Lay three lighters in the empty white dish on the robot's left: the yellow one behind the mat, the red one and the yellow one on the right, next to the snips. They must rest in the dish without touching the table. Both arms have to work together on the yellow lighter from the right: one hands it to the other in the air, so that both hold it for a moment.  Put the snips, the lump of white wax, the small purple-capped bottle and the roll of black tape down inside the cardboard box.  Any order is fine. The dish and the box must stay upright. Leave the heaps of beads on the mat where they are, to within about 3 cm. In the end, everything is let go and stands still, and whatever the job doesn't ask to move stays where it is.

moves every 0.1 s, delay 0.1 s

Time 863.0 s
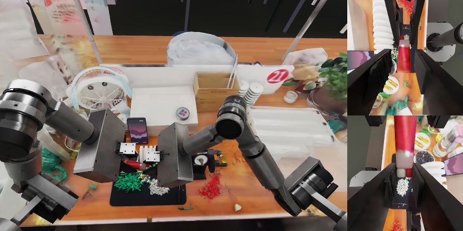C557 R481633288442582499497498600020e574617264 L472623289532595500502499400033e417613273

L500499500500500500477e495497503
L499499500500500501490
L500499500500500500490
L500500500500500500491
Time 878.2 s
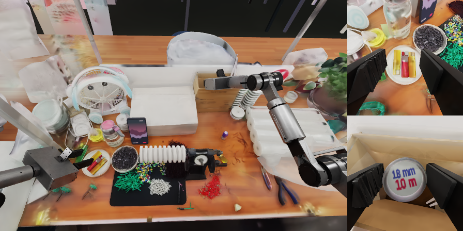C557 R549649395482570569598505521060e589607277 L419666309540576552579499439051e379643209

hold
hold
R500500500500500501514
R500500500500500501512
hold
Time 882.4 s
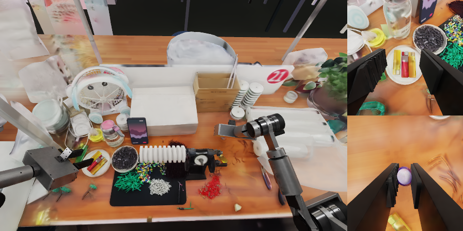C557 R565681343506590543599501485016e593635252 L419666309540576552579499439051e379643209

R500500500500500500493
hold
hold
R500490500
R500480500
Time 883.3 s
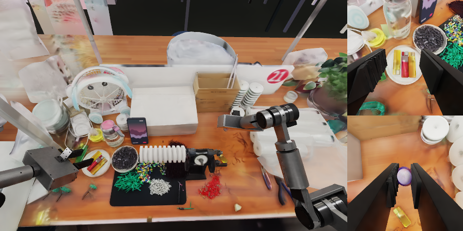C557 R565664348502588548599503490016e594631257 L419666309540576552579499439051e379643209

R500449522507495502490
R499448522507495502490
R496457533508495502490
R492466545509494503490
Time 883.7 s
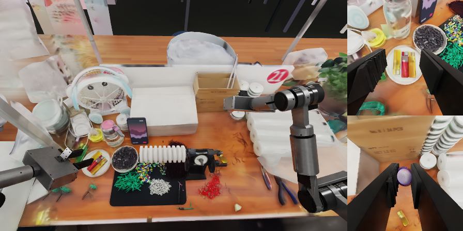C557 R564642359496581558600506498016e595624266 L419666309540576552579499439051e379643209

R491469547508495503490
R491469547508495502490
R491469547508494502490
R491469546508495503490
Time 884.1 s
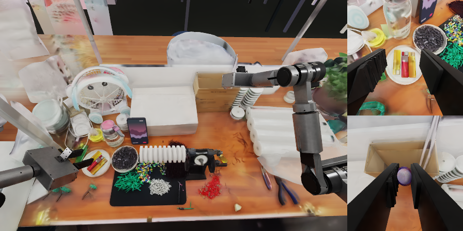C557 R560629379487573567599510508016e595614274 L419666309540576552579499439051e379643209

R495482525504497502490
R499495505
hold
hold
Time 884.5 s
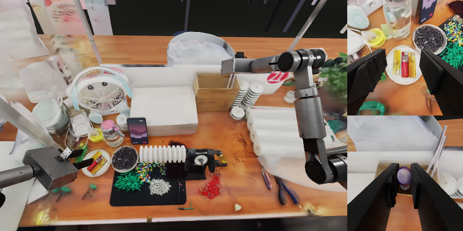C557 R558622388483569570598512513016e594607279 L419666309540576552579499439051e379643209

hold
R501506503e499500500
R501521509499501499490e498500499
R502539514497501499490e498499500
R501551514496500500490e498499500
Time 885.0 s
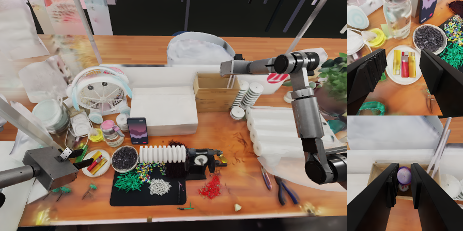C557 R559629392484570570599511512016e594607279 L419666309540576552579499439051e379643209

R500555510496500499490e497499499
R498548504496500499490e497499500
R498531500e499500500
R499512500e500500500
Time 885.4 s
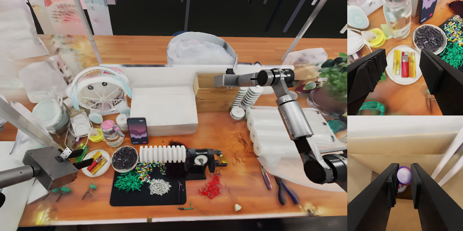C557 R559650395485574566599511511016e593607278 L419666309540576552579499439051e379643209

R500502500
hold
hold
hold
R500500500500500500514
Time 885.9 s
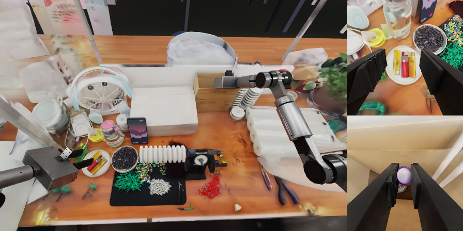C557 R559652395485574566599511511016e593607278 L419666309540576552579499439051e379643209

R500500500500500500514
hold
hold
hold
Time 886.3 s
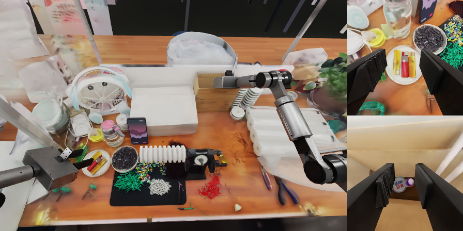C557 R559652395485574566599511511030e593607278 L419666309540576552579499439051e379643209

hold
hold
hold
R503483484
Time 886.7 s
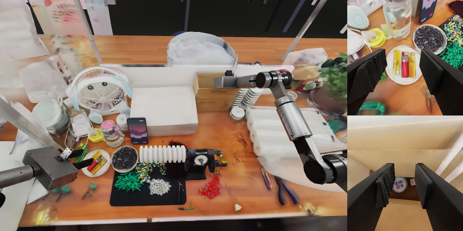C557 R559652395485574566599511511030e593608278 L419666309540576552579499439051e379643209

R506465468
R506462464499492496512
R505463463497485493512
R505461464497484493500
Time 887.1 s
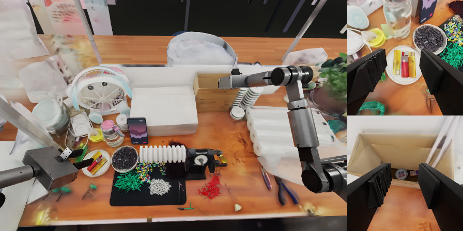C557 R560638381482576562598507520041e595613275 L419666309540576552579499439051e379643209

R505461464497484493500
R503478481498492496500
R501494499
hold
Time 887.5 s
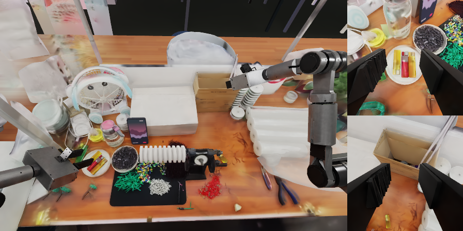C557 R562625371478580556593500536042e598611277 L419666309540576552579499439051e379643209

hold
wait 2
R499504493500497498500e502504498
R496517474498489493500e508514492
R492534450496478487500e516525485
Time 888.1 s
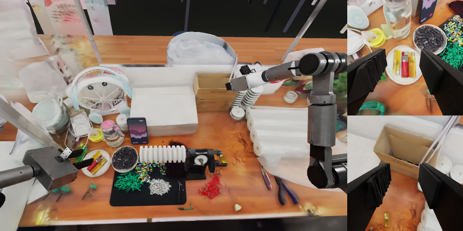C557 R561628367478581554591498541042e599613275 L419666309540576552579499439051e379643209

R490548425494469482500e522533478
R492558403491461478500e526536471
R497563387489456477500e528535467
R505560380487455479500e529532464
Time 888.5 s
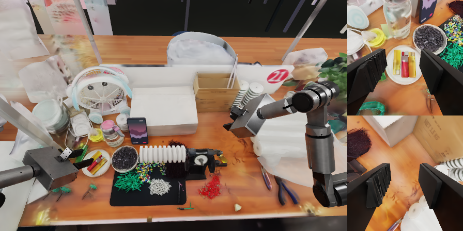C557 R558649330479592533554483583042e608626266 L419666309540576552579499439051e379643209

R513551386486458482500e526526466
R517537407489467487500e521519472
R513520443493480493500e513511482
R506507480497493497500e504504493
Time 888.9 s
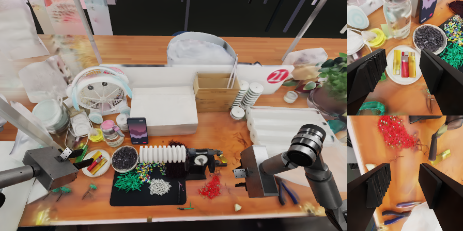C557 R563668286491599507497493600042e618636254 L419666309540576552579499439051e379643209

R501501498
hold
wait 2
R499512482498494497500e500505492
R497532449496482492500e500513479
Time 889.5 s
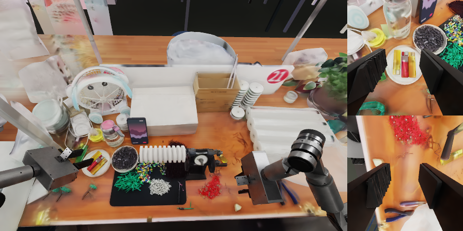C557 R565670282494600505492494599042e619637252 L419666309540576552579499439051e379643209

R497534443495480491500e500514477
R499516472497490496500e499506489
R500503495
hold
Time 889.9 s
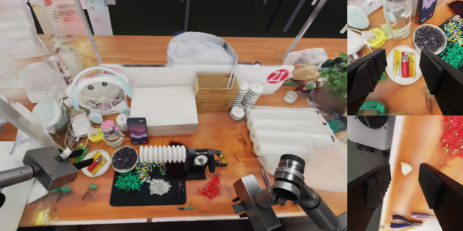C557 R564680266502600499471501596042e619641245 L419666309540576552579499439051e379643209

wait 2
R501505501
R502511502
R503514501
R503514501
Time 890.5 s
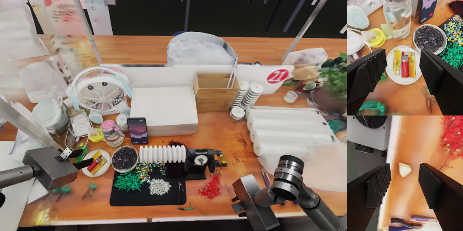C557 R564682266501600500471500596042e620641244 L419666309540576552579499439051e379643209

R503513501
R503513501
R503514502500501499500
R502508501
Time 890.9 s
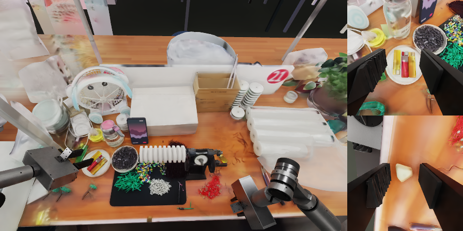C557 R565688267501600500472500596042e623642242 L419666309540576552579499439051e379643209

R501501500500500500468
R500500500500500500468
R500500500500500500488
R500500500500500500488
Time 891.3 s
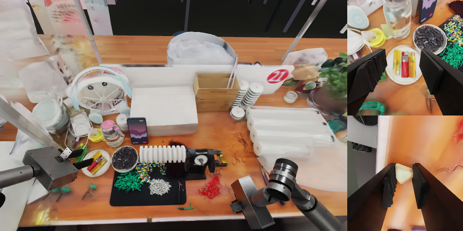C557 R565689267502600500472500596022e623642242 L419666309540576552579499439051e379643209

R500500500500500500488
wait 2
R500491500
R500481500
R498474521502507504490
R497471542504515507490
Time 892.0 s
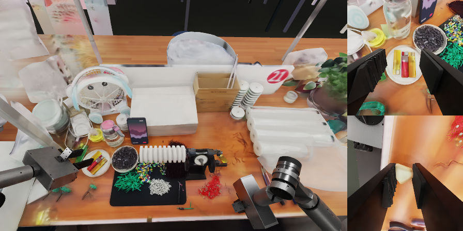C557 R566684269501600500474500597022e622641244 L419666309540576552579499439051e379643209

R498471547505517508490
R497471547505516508490
R497470547504516508490
R497470547504516508490
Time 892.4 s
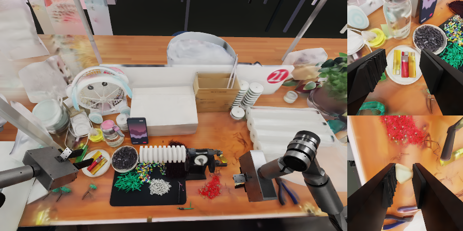C557 R564672289490599507499492600022e620637252 L419666309540576552579499439051e379643209

R498470547505516508490
R498470546505516508490
R498470546504516508490
R497469547504516508490
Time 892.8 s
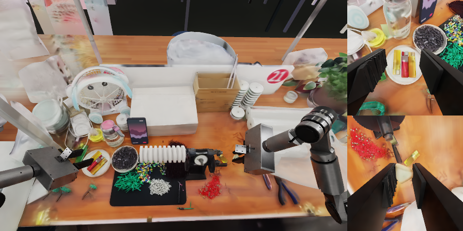C557 R563659309481597517526488596022e617631260 L419666309540576552579499439051e379643209

R497469547505516508490
R497469546505516508490
R498470546504516508490
R498469547504516508490
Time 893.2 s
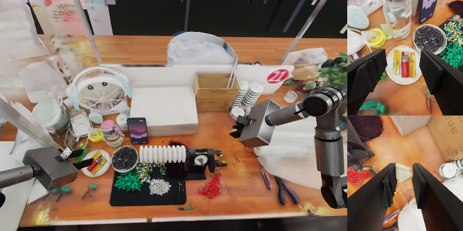C557 R561646330475592529551487585022e612624268 L419666309540576552579499439051e379643209

R498469546504516508490
R497469546505516508490
R498482526503509504490
R499495505
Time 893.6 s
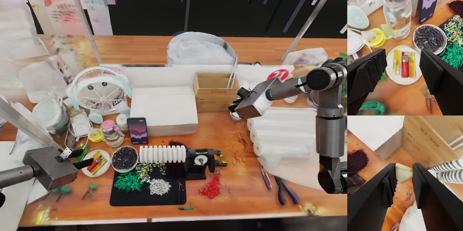C557 R560633349474587541570488570022e608617274 L419666309540576552579499439051e379643209

hold
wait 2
R499500506500502501490e499500500
R498499521502509505490e494498501
R499499539504518509490e488497501
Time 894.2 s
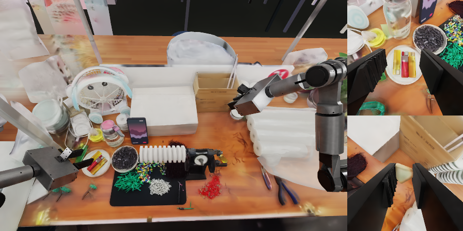C557 R560633353474586543574490567022e606615275 L419666309540576552579499439051e379643209

R499501550504523511490e483494502
R499503554505524511490e481492503
R499505552505524511490e480492503
R497508545505522510490e480492502
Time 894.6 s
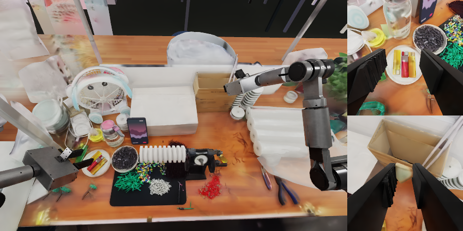C557 R560633375478578558593500535022e600613276 L419666309540576552579499439051e379643209

R496508536505517508490e482493501
R495507525504511506490e486495500
R495504514503506504490e492497500
R498501505e497499500
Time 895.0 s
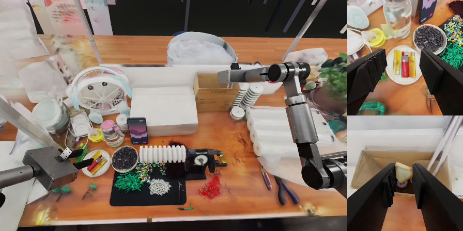C557 R558636390484572568599509513022e593610276 L419666309540576552579499439051e379643209

R500501500
hold
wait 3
R500504503e500498501
R499515509e500495503
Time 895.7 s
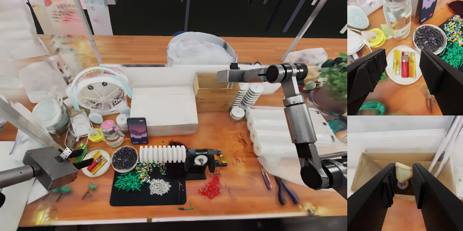C557 R558637390484571569599510512022e592610276 L419666309540576552579499439051e379643209

R500526514e501493504
R501532515e502492505
R501530512e502492505
R501520506e501495503
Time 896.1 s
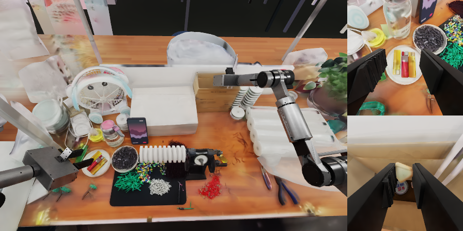C557 R558648396484571569599510512022e593608277 L419666309540576552579499439051e379643209

R501507502e500497502
hold
hold
hold
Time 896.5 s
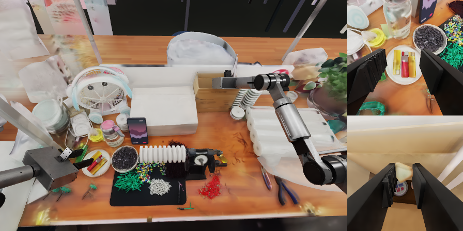C557 R558652397484571568599510512022e593607278 L419666309540576552579499439051e379643209

hold
R500500500500500500514
R500500500500500500514
hold
hold
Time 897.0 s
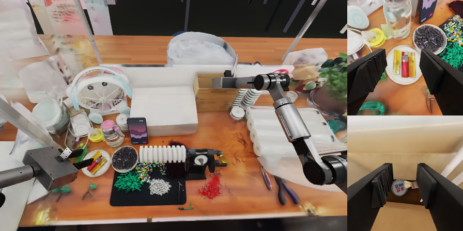C557 R558652397484571568599510512035e593607278 L419666309540576552579499439051e379643209

hold
hold
hold
hold
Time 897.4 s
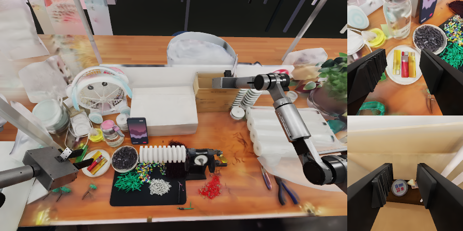C557 R558652397484571568599510512035e593608277 L419666309540576552579499439051e379643209

R503483483
R506466467
R511465464496501499500
R515466463492501498500
R515461465493500499500
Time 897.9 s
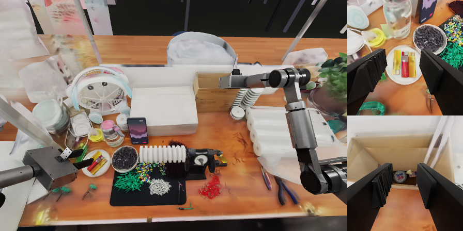C557 R562639383485575564599510511035e594613274 L419666309540576552579499439051e379643209

R516462466492500499500
R509478482496500499500
R502493499
hold
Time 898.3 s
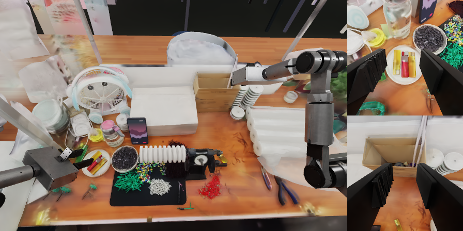C557 R567626373486580558599509511035e595610277 L419666309540576552579499439051e379643209

hold
hold
R504506494498500500500e502504498
R515522478494501499500e509514492
R528540457489501498500e517527484
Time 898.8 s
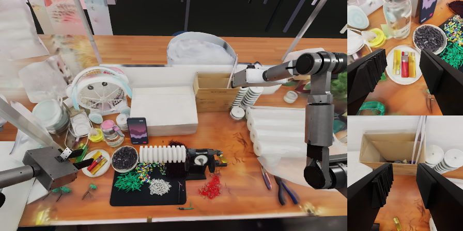C557 R569630370487582556599509510035e596613275 L419666309540576552579499439051e379643209

R539552438484500498500e524535475
R546555424482500498500e529538468
R547552415482501497500e531538462
R544545412482500496500e531534460
